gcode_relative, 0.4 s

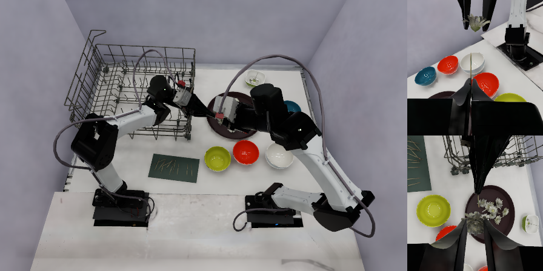R 199 -100 344, 44 69 -58, 88 -20 44, 23. L 245 -51 291, -39 -92 6, -89 35 -28, 1. Camera -199 -21 976, 47 0 -88, 4 -100 2

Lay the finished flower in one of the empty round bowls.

T1 G91 G1 X0.6 Y0.5 Z0.6 A0.3 B-0.1 C0.0 S15.8
T2 G91 G1 X-0.2 Y-0.7 Z-0.5 A-0.2 B0.3 C-0.2 S0.0
